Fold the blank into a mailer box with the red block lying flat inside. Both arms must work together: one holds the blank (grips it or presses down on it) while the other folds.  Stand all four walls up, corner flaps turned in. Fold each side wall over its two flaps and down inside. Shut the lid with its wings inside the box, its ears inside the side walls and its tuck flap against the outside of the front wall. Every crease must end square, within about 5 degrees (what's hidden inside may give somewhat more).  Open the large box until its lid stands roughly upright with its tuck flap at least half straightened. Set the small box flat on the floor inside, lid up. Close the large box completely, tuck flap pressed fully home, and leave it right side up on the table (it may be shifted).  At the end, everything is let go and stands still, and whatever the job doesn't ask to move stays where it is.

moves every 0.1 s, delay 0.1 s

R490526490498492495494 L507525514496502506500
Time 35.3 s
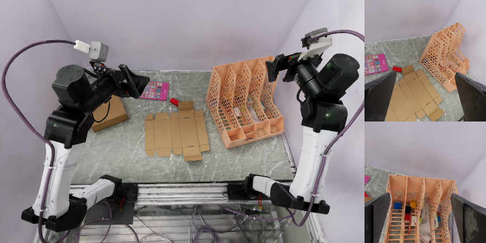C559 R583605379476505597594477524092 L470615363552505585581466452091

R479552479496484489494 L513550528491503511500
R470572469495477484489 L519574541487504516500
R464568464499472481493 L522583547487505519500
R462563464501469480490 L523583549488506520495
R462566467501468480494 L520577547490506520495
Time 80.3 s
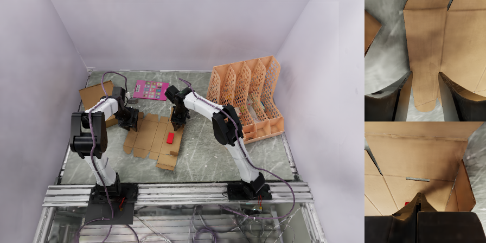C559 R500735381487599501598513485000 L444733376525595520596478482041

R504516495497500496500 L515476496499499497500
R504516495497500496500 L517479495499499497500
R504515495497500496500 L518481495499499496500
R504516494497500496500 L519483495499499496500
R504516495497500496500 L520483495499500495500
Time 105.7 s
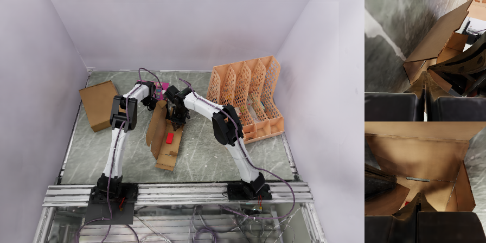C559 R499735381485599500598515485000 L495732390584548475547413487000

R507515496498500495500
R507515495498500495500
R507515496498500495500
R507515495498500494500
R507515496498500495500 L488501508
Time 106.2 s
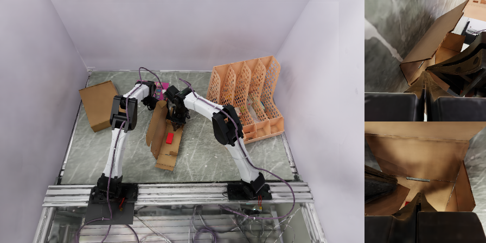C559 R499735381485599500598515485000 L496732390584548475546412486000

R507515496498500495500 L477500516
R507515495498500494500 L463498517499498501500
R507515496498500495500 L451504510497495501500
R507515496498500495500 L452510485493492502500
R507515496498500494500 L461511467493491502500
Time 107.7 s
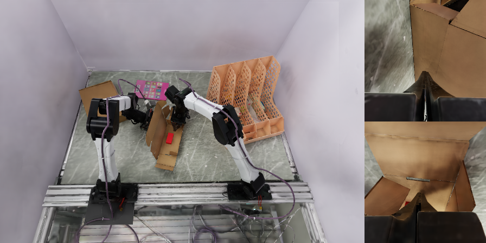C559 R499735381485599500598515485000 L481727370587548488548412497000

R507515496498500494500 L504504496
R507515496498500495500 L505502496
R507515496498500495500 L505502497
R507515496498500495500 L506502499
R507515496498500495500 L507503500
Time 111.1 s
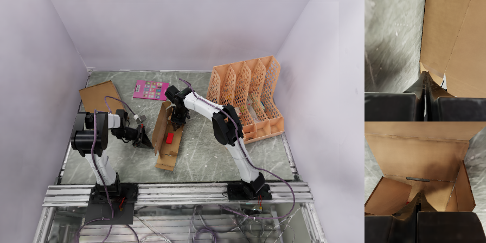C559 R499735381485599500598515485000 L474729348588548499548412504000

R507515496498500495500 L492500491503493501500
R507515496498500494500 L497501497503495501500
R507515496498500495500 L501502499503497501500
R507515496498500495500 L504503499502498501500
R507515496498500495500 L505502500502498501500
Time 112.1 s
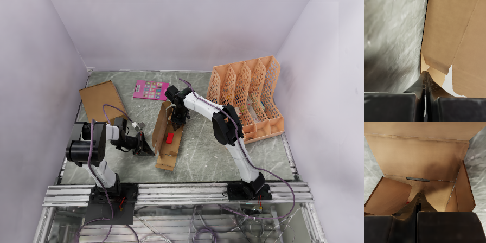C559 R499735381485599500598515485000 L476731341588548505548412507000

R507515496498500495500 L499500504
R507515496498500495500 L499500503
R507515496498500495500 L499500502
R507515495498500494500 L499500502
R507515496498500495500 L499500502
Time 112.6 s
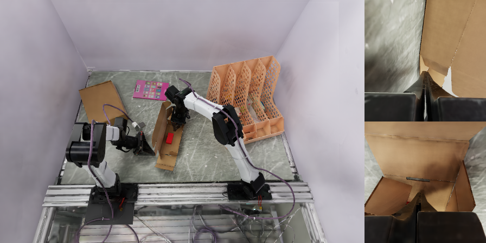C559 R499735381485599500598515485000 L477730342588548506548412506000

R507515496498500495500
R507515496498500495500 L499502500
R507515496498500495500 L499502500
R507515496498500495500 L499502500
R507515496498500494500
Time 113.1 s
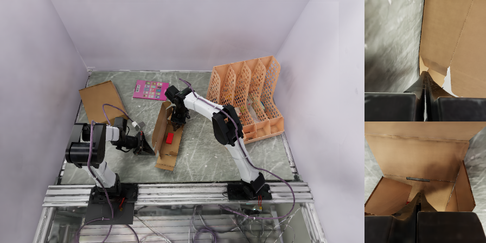C559 R499735381485599500598515485000 L477730342588548507548412505000

R507515496498500494500
R507515496498500495500 L505503499500494501500
R507515496498500495500 L511504497500489500500
R507515496498500495500 L514504496500483500500
R507515496498500495500 L514501504501479500500
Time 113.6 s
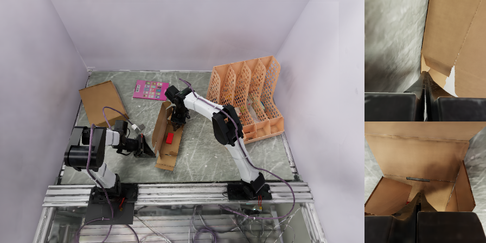C559 R499735381485599500598515485000 L478732339587549510548413509000

R507515495498500495500 L512498513502475500500
R507515496498500494500 L511496518503473499500
R507515496498500495500 L509495519503472499500
R507515496498500495500 L508494521503471499500
R507515496498500495500 L506492522504471499500
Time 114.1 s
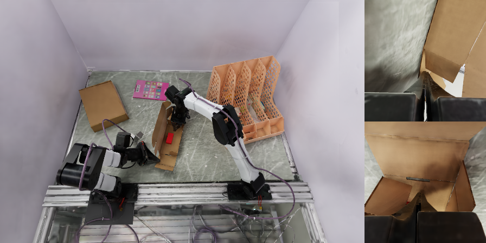C559 R499735381485599500598515485000 L482734335581551528546414521000

R507515495498500494500 L506490524503471500500
R507515496498500495500 L502491523503477500500
R507515496498500495500 L500492522502483499500
R507515496498500494500 L496496518502489499500
R507515496498500494500 L496500512501493500500
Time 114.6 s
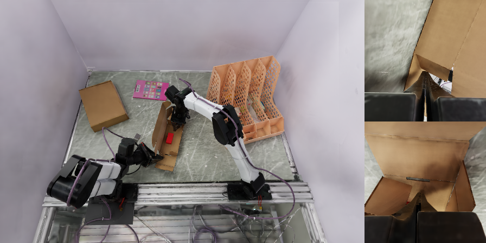C559 R499735381485599500598515485000 L486731339572550548540414530000

R507515496498500495500 L497500508501495500500
R507515496498500495500 L498500507501496500500
R507515495498500495500 L498500505
R507515496498500495500 L499500503
R507515496498500495500
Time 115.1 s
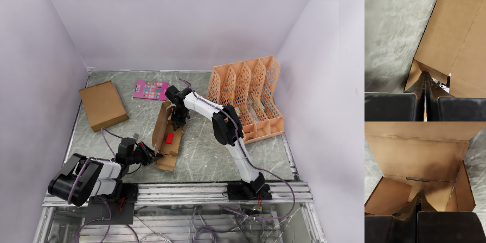C559 R499735381485599500598515485000 L485731341569550552539414532000

R507515495498500494500
R507515496498500495500
R507515496498500495500 L499502498
R507515496498500495500 L499502499
R507515496498500495500 L499502498
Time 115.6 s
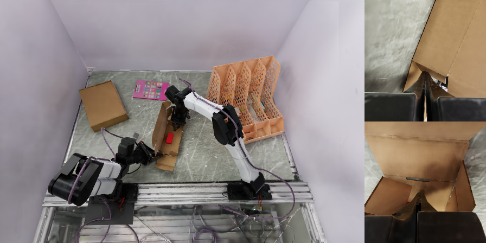C559 R499735381485599500598515485000 L485731342569550553538413531000

R507515496498500495500 L500501498
R507515496498500494500
R507515495498500494500
R507515496498500495500
R507515496498500495500
R507515496498500495500
R507515496498500495500
R507515496498500494500 L500501498
R507515496498500494500 L500501498
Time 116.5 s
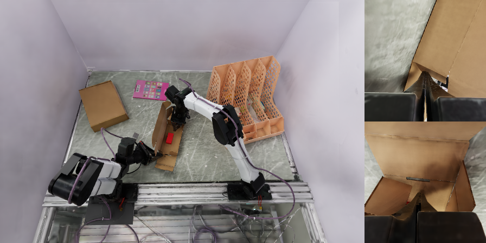C559 R499735381485599500598515485000 L485731342569550553538413532000

R507515496498500495500 L500501498
R507515496498500495500 L500502498
R507515496498500495500 L500502498
R507515496498500495500 L500503501500502501500
R507515496498500494500 L501504504500504501500
R507515495498500494500 L501504506501504501500
R507515496498500495500 L502499509503503500500
R507515496498500495500 L504491512506503499500
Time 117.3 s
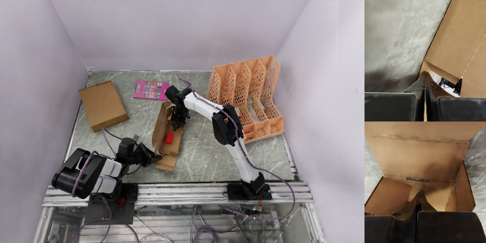C559 R499735381485599500598515485000 L484735340569554548540416536000

R507515496498500495500 L505488513507502498500
R507515495498500494500 L504488514507501498500
R507515496498500494500 L504488514507501499500
R507515496498500495500 L503489514506501499500
R507515496498500495500 L503491511505500499500
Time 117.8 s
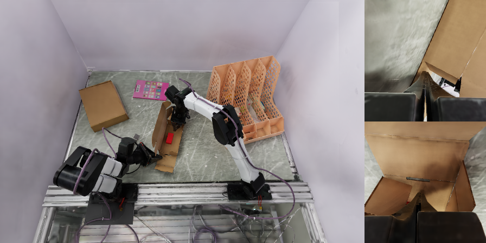C559 R499735381485599500598515485000 L484734341570552549540415533000

R507515496498500494500 L502495506
R507515496498500495500
R507515496498500495500
R507515496498500495500
R507515496498500495500
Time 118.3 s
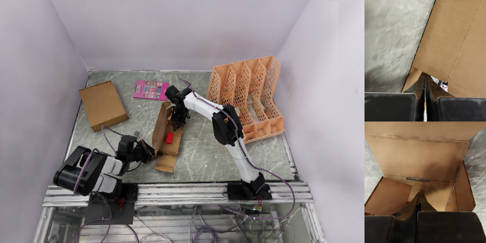C559 R499735381485599500598515485000 L485732343571549551540413529000

R507515496498500494500
R507515495498500494500
R507515496498500495500
R507515496498500495500 L490497493499507501500
R507515496498500495500 L481492485498514502500
R507515496498500495500 L473485477497520505500
R507515496498500494500 L472481466496524509500
R507515496498500495500 L476484451492527513500
R507515496498500495500 L477488440489527516500
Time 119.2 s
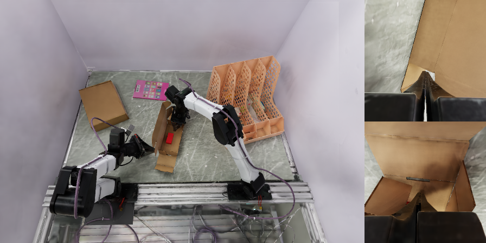C559 R499735381485599500598515485000 L476725345572551547548414519000

R507515496498500494500 L485487439497526519500
R507515495498500494500 L492482443508526521500
R507515496498500495500 L498480448516525522500
R507515496498500495500 L500481456520523524500
R507515496498500494500 L498485464521520525500
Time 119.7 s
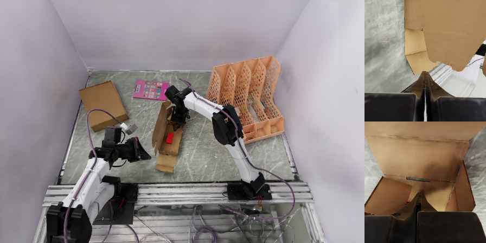C559 R499735381485599500598515485000 L474715331570561536568428489000

R507515495498500495500 L496487472523517526500
R507515496498500495500 L496493478523515528514
R507515496498500494500 L496495484525514529507
R507515496498500495500 L498499491526513531508
R507515496498500495500 L498500499528511531500
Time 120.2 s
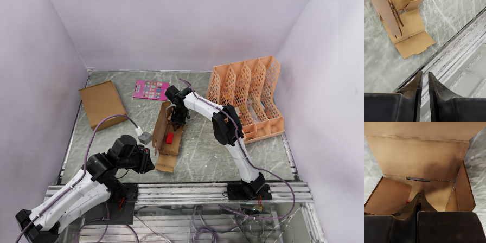C559 R499735381485599500598515485000 L479708318565568534572459444008

R507515495498500495500 L500502505529509532508
R507515496498500494500 L501503508531509532507
R507515496498500495500 L503500509532510530511
R507515496498500495500 L504497509534512529507
R507515496498500494500 L505495509534514528510
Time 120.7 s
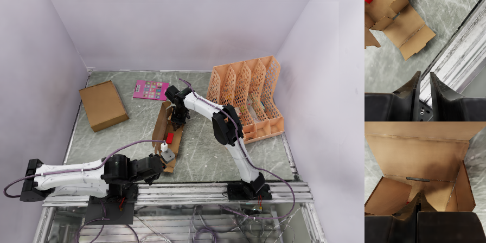C559 R499735381485599500598515485000 L485709313548577542560506421018

R507515496498500495500 L506493508535516528506
R507515496498500495500 L504497509533517529510
R507515496498500495500 L503499509531518530507
R507515496498500495500 L501507511526517532511
R507515496498500495500 L499513510522516534507
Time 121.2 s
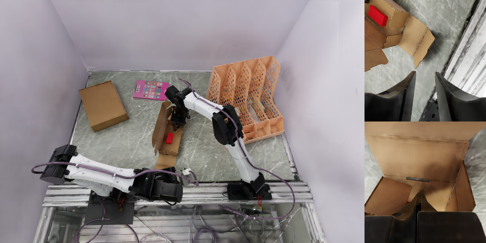C559 R499735381485599500598515485000 L490712312534575556533546418031

R507515496498500495500 L498518510519516535511
R507515496498500494500 L498521508517516536507
R507515496498500495500 L497511508513512526505
R507515496498500495500 L496500507510508516500
R507515496498500495500 L496490507507504507500
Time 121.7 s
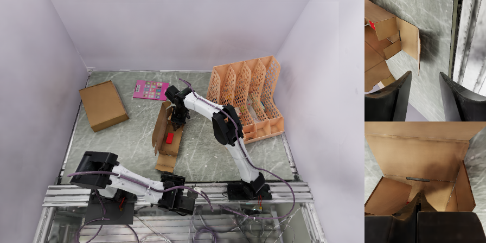C559 R499735381485599500598515485000 L492723313513576564491565425043

R507515496498500495500 L497487507506503503500
R507515496498500494500 L496488507506502503500
R507515496498500494500 L495488507506502503500
R507515496498500495500 L495490506505501502500
R507515496498500495500 L496492504503501502500
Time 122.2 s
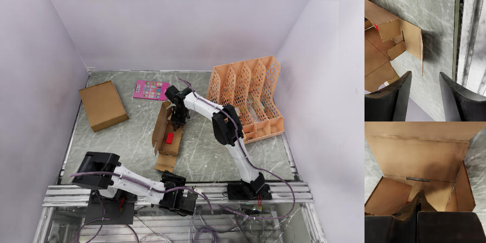C559 R499735381485599500598515485000 L492722314513574566488567427043

R507515496498500495500 L497494502
R507515496498500494500 L498497501
R507515496498500494500
R507515496498500495500
R507515496498500495500
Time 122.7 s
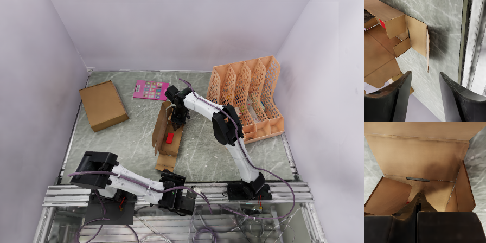C559 R499735381485599500598515485000 L491720315513572568486569429043

R507515496498500494500
R507515496498500494500 L502509506501499499489
R507515496498500495500 L503515512502499499489
R507515496498500495500 L503520516503499499491
R507515496498500495500 L501523517503499500500
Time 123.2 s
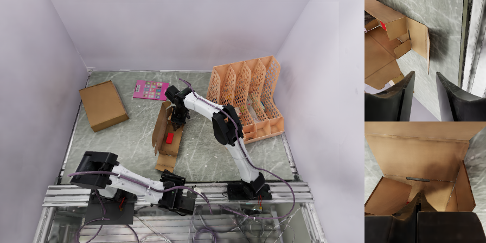C559 R499735381485599500598515485000 L492721315514572568486569429033

R507515496498500494500 L501520514
R507515496498500495500 L502518511
R507515496498500495500 L502516510
R507515496498500495500 L501516511
R507515496498500494500 L499517511
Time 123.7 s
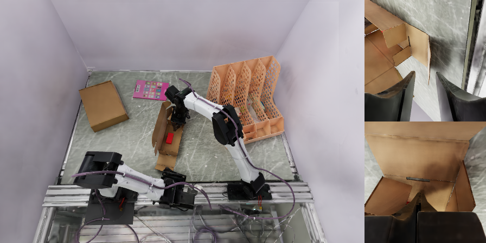C559 R499735381485599500598515485000 L493725319515571569487571431033

R507515496498500495500 L499516511
R507515495498500495500 L498516510
R507515496498500494500 L498515509
R507515496498500495500 L497513506
R507515496498500495500 L497511505
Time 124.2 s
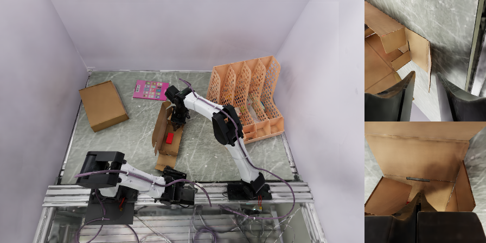C559 R499735381485599500598515485000 L494727322515570569487571431033

R507515496498500494500 L497510504
R507515496498500494500 L496510504
R507515496498500495500 L495510504
R507515496498500495500 L495509503
R507515496498500495500 L497505502
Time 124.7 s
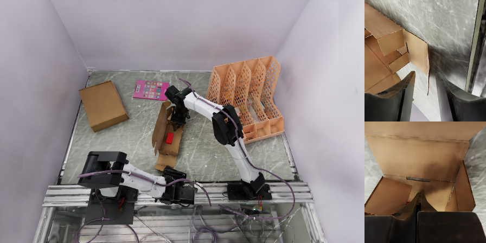C559 R499735381485599500598515485000 L493729323514570570486571431033

R507515496498500494500
R507515496498500494500
R507515496498500495500
R507515496498500495500
R507515496498500494500
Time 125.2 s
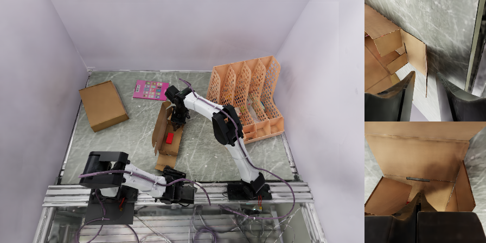C559 R499735381485599500598515485000 L493730323513570570487571431033

R507515496498500494500 L499500500501500500488
R507515496498500495500 L499500500501500500488
R507515496498500495500 L499500500500500500491
R507515496498500495500 L501499499
R507515496498500495500
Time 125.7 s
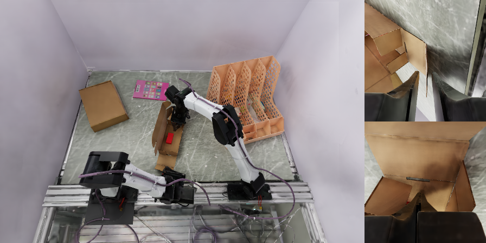C559 R499735381485599500598515485000 L493730323513570570486571431021

R507515496498500494500
R507515496498500494500
R507515496498500495500 L501500499500500500489
R507515496498500495500 L501500499500500500489
R507515496498500495500 L501500499500500500493
R507515496498500494500
R507515496498500494500
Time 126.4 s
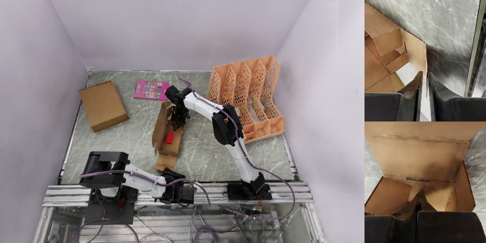C559 R499735381485599500598515485000 L493730323513570570486571431010

R507515496498500495500
R507515496498500495500 L501499500500500500490
R507515496498500495500 L501499500500500500490
R507515496498500494500
R507515495498500494500
R507515496498500495500
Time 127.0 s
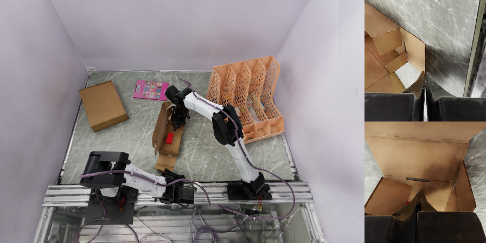C559 R499735381485599500598515485000 L493730323513570570487571431001

R507515496498500495500
R507515496498500494500
R507515495498500494500
R507515496498500495500 L501491504492501502500
R507515496498500495500 L502484507484501503500
R507515496498500494500 L503477511477501505500
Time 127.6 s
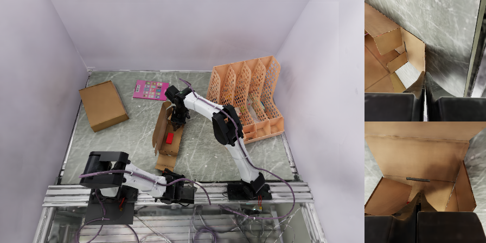C559 R499735381485599500598515485000 L493730323512572568487569429001

R507515496498500494500 L504473515474502505500
R507515495498500494500 L504474520474502505500
R507515495498500495500 L504478522474503506500
R507515495498500495500 L502486518474503505500
R507515495498500495500 L501494512475504505500
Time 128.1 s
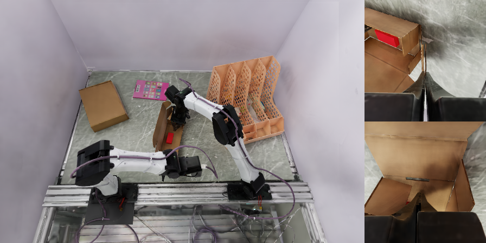C559 R499735381485599501598515485000 L495720331507588548486548413001

R507515495498500494500 L500500504477504505500
R508515495498500494500 L499503498481504505500
R508515495498500494500 L498503497484504504500
R508515495498500495500 L498503497487504503500
R507515495498500495500 L498503499488504502500
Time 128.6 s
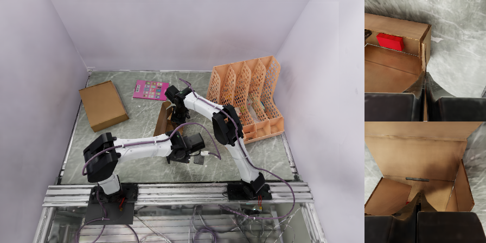C559 R499735381485599501598515485000 L496716339504596528485529405001

R508515495498500494500 L499503500490504502500
R507515495498500494500 L500502501490503502500
R508515495498500494500 L500502503492503501500
R508515495498500494500 L500502503493503501500
R508515495498500494500 L500502502496503500500
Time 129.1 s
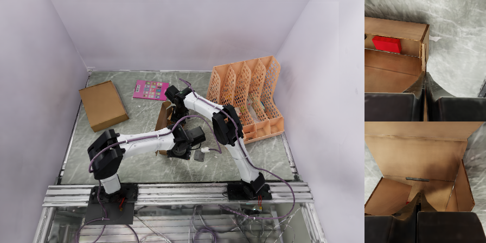C559 R499735381485599501598515485000 L496716340502598519484519403001

R508515495498500494500 L501502502497503500500
R508515495498500494500 L501502502498503500500
R508515495498500494500 L501502501498503500500
R508515494498500494500 L501502501499503499500
R508515494498500494500 L501501501
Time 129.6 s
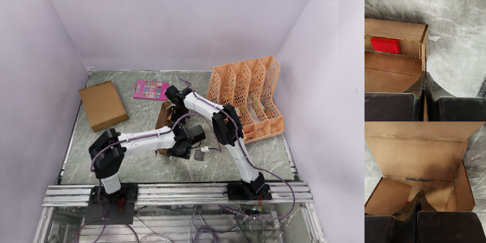C559 R499735381485599501598515485000 L496716340501599517484517403001

R508515494497500494500 L501501501
R508515494497500494500 L502501501
R508515494497500494500 L502501501
R507515495498500494500 L503501500
R507515495498500495500 L503501500
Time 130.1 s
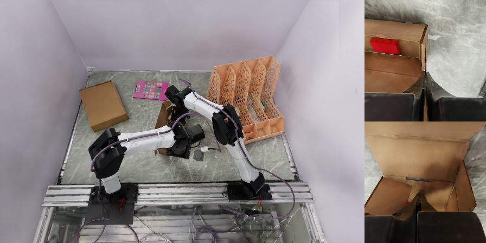C559 R499735381485599501598515485000 L496717340501599515482515403001

R507515495498500495500 L503501500
R508515494498500494500 L503501500
R508515494497500494500 L503500500
R508515494497500494500 L503500500
R508515494497500494500 L502500501
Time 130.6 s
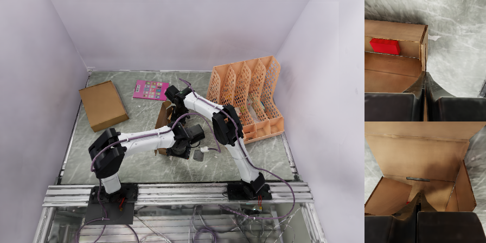C559 R499735381485599501598515485000 L496717340501599516482516403001

R508515494498500494500 L502500501
R507515495498500494500 L502500501
R508515495498500494500 L502500500
R508515494497500494500 L502500501
R508515494497500494500 L502500501
R508515494497500494500 L502500501
R507515495498500494500 L502500500
R507515495498500495500 L502499501500499499514
R507515495498500495500 L502499501500499499512
R508515495498500494500 L502500501500499499510
R508515494497500494500 L494500495498497503500
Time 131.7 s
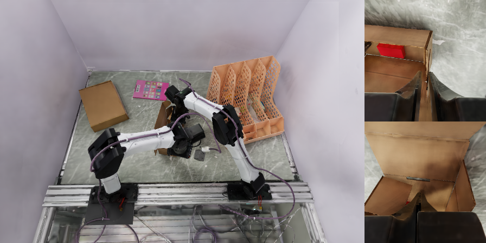C559 R499735381485599501598515485000 L498717341505598518480518404013

R508515494497500494500 L490500493497496505500
R508515494497500494500 L488500493497496505500
R508515495498500494500 L489500494497496505512
R507515495498500495500 L491500495498497504512
R507515495498500495500 L495500496498498502508
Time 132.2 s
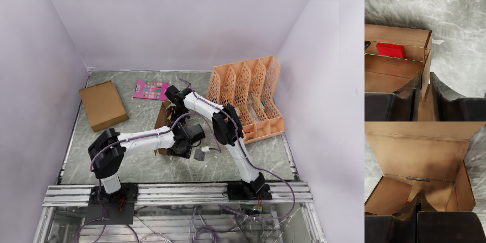C559 R499735381485599501598515485000 L497717341504598517481518403020

R508515494497500494500 L498500498
R508515494497500494500
R508515494497500494500
R508515494498500494500 L502485498502501499500
R507515495498500495500 L501469495504501499500
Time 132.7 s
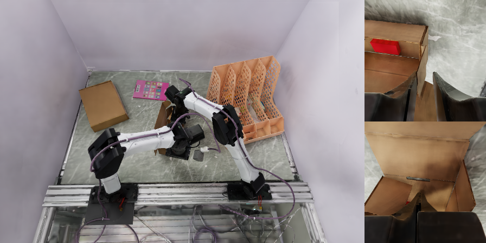C559 R499735381485599501598515485000 L496717340502599516482516403024

R508515495498500494500 L501461494504500499500
R508515494497500494500 L499458493503500498500
R508515494497500494500 L492472482502500499526
R508515494497500494500 L487486474501500500526
R508515495498500494500 L486497469501501501519
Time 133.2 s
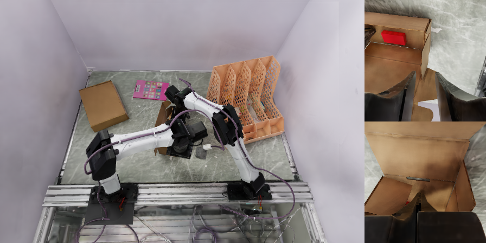C559 R499735381485599501598515485000 L497706338504598519483519403040

R507515495498500495500 L486503473
R508515495498500495500 L488509485501499501507
R508515494497500494500 L492512493501498500507
R508515494497500494500 L495513498501499499505
R508515494497500494500 L499512499
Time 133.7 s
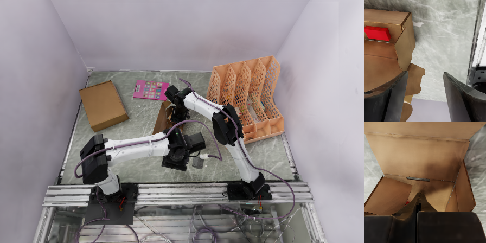C559 R499735381485599501598515485000 L493708330501598518482517403056

R508515495498500494500 L502510500502500497500
R508515495498500494500 L502510500502500497500
R507515495498500495500 L502509500502501497500
R508515494497500494500 L501510500502501497500
R508515494497500494500 L501507500502501497500
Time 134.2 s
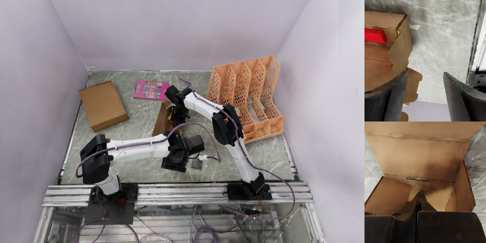C559 R499735381485599501598515485000 L493712329500598518482517403056

R508515494497500494500 L502504500502501497500
R508515495498500494500 L503501500502501497500
R507515495498500495500 L502501500502501497500
R507515495498500494500 L501501500502501498500
R508515494497500494500 L501501500502501498500
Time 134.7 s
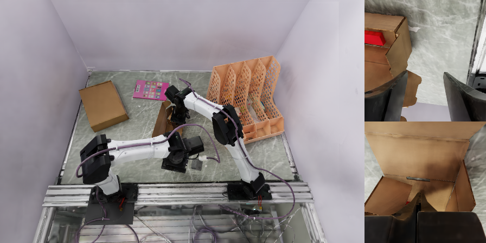C559 R499735381485599501598515485000 L493713329501598518482518403056

R508515494497500494500
R508515494497500494500
R507515495498500495500
R507515495498500495500
R508515495498500494500
